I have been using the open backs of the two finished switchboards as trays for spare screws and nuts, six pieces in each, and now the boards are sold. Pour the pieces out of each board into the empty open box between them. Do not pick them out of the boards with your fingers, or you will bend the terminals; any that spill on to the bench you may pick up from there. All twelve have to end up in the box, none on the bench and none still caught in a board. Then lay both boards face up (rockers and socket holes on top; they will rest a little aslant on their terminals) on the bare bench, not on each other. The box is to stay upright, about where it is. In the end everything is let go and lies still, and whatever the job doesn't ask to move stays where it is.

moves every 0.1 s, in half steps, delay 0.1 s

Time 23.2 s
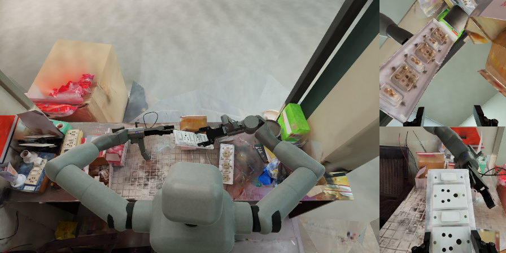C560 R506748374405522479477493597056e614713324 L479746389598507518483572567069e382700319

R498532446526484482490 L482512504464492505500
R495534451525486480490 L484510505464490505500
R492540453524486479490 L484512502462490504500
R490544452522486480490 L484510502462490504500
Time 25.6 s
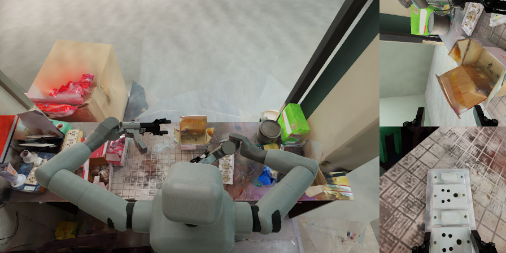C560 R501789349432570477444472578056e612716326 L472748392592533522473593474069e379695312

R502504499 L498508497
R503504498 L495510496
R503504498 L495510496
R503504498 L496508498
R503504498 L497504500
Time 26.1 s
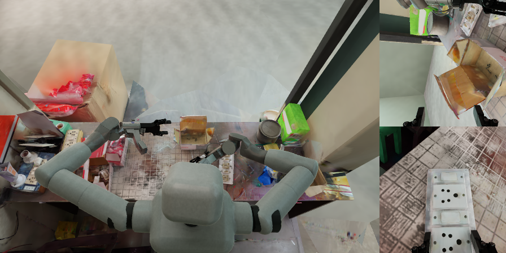C560 R501789350432570477444471578056e611716326 L472749392592534522472592473069e379695312

R502502499 L497504500
R502502499
R503504498
R503504498
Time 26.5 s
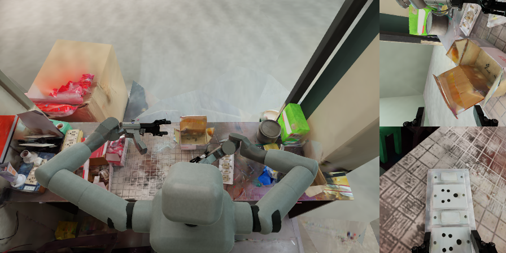C560 R501789350432570477444471578056e611716326 L471749392592534522472592473069e379695312

hold
R502502499500500500515 L498500501493498501500
R502502499500500500515 L497502502484496499500
R502498499500500500512 L495500504477494500500
R502494499 L495502504472492504500
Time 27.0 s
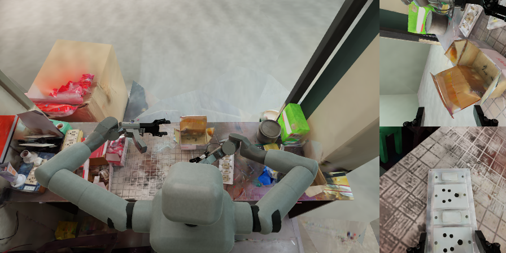C560 R501790349432570477444471578068e612716326 L471750392591535521473590464069e379694313

R500478500 L496502505470492503500e501500502
R498464501 L496502505467490503500e501504502
R508450514500510497500 L493500508467488503500
R520446520499520493500 L493502508467490503500
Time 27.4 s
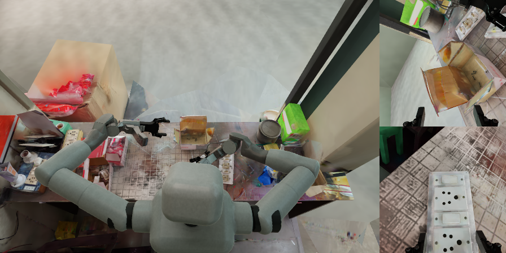C560 R502786349433571477445473579069e613715325 L469751393589542518475577442069e379693313

R530456525498526491500 L495502509467490503500
R535470529497532490500 L493504508466490506500e503500508
R536482530496534488500 L493502508466490506500e503504508
R534486527497534490500 L496498508467488503500
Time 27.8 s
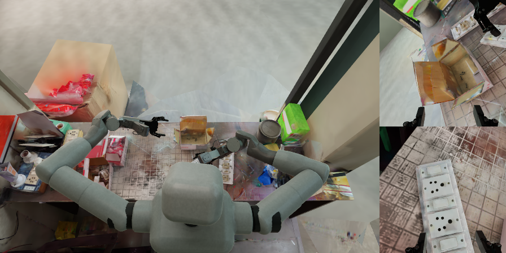C560 R509780354436576489460480590069e618710320 L468752394586549513478559422069e381692315

R534490524495534491500e521500468 L493502508466488506500
R534492521495534491500e518504468 L493502508468490507500
R530496519495536494500 L493502511468490507500
R531496517495536494500 L495504509468490507500
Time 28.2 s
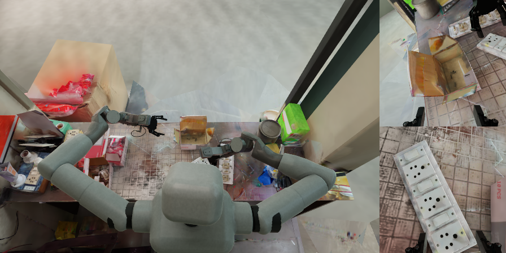C560 R516779359441581502484486598069e622710314 L466753395584555507484536408069e382691318

R532498515494536492500 L492504509466490509500e514498522
R531496514495534494500 L492502509466490509500e517498525
R530498512495534494500 L496500511471492508500
R530498512494536495500 L496502508476494508500
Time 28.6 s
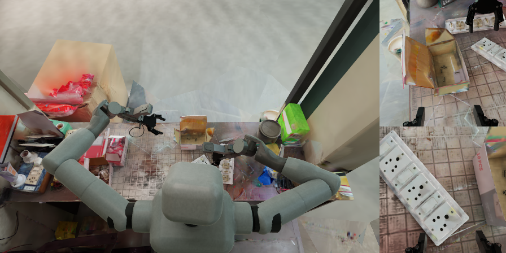C560 R523780363448584513510490599069e624710310 L464754396580560498490511401069e386689322

R529498511494536495500 L499500506488496504500
R530498509494536495500
R528498506495534496500
R528500506495534496500
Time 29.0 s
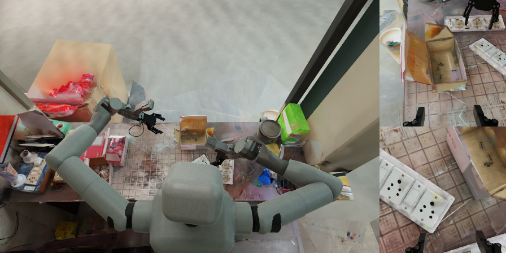C560 R530780365457587522536494593069e625711307 L463754397578562496492503400069e388689325

R527500502495536496500
R526498500495536496500
R524498499495536496500
R523498500496536498500
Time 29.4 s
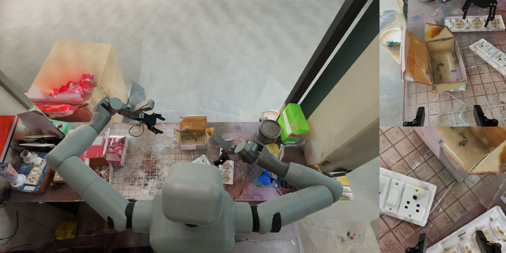C560 R537781366467590529560497580069e626713305 L463754397578562495492503400069e388689325

R523498497494534499500
R525498496494536499500
R523496497497536500500
R522498496497536500500
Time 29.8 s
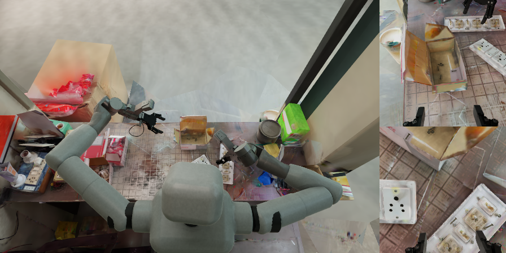C560 R542781365477592533580498560069e626714304 L463754397578562495492503400069e388689325

R524498494496536498471
R524498492496536498471
R521496491497536500481
R520496490496536501500
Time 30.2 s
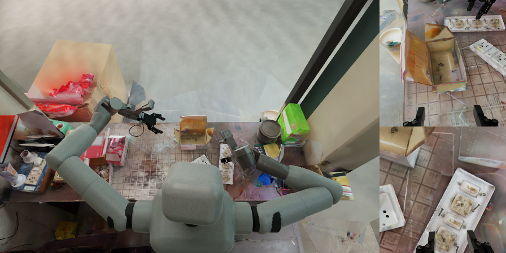C560 R548781364488593535593499536043e626714304 L464754397578562495492503400069e388689325

R519498488496536501500
R518498491498536501500
R508498494498520501500
R507500492498516501500e501488507
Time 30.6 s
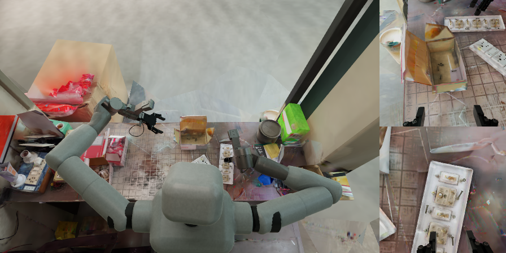C560 R552781362496594535599500511041e626713304 L464754397578562495492503400069e388689325

R511500491498522501500e499486508
R512496493499522498500
R506496498500512500500
R502502496501510502500
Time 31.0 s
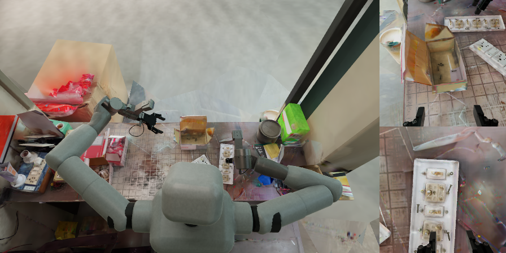C560 R555782360501594533600499497041e626712305 L464754397578562495492503400069e388689325

R506504495500514500500
R508508491497516500500
R503502498500510500500
hold
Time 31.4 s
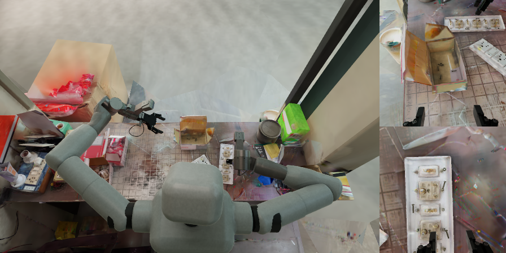C560 R556784359504595532599500489041e625711306 L464754397578562495492503400069e388689325

R500496503
R500496503
R500496503
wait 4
R502500506503500500471
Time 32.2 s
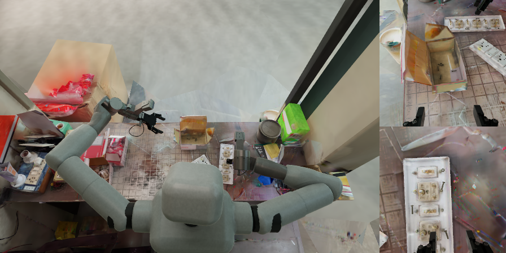C560 R556783359504595532599500487041e625710307 L464754397578562495492503400069e388689325

R501502512507500499471
R503504510506500501482
R502508506503498500500
R505506509506498498500
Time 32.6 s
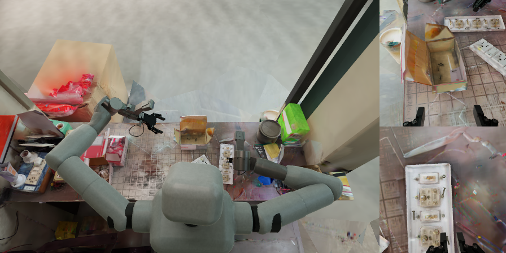C560 R556783361504593537599500488013e625710306 L464754397578562495492503400069e388689325

R503506508
R502508506504500499500e501488504
R503508510507500499500e501486504
R503504510
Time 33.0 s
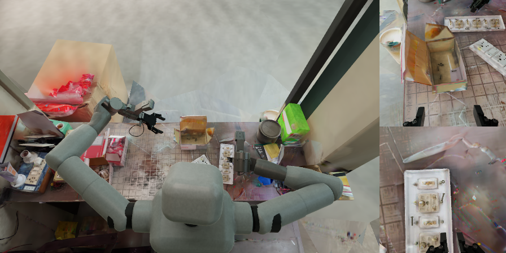C560 R557784363505591540599500488013e625710306 L464754397578562495492503400069e388689325

R503506510504500499500
R503508513507500499500
R501510507
R502512503503498500500
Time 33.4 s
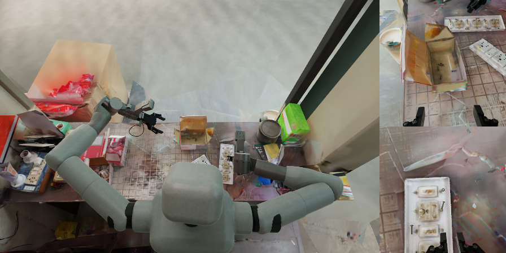C560 R557785366505589545599500488013e625709306 L464754397578562495492503400069e388689325

R503514508504498499500
R504514502
R502514499502500499500
R500516497e499492506
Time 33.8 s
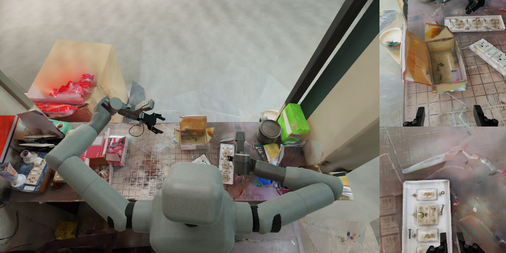C560 R558786368505588547599500489013e625710306 L464754397578562495492503400069e388689325

R501518494e499490506
R500510497502500499500
R499510496
R498514491
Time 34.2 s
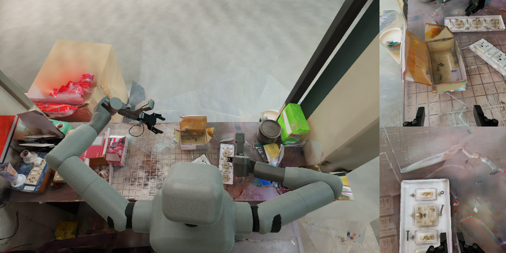C560 R558789367506587549599500488013e625709307 L464754397578562495492503400069e388689325

R498516491
R498516491
R499514493
R499512496
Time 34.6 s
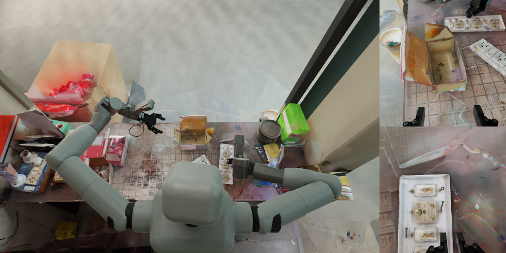C560 R558791366506587549599500489013e625710307 L464754397578562495492503400069e388689325

R499514496e498492507
R499516496e498492507
R500514500
R502516499
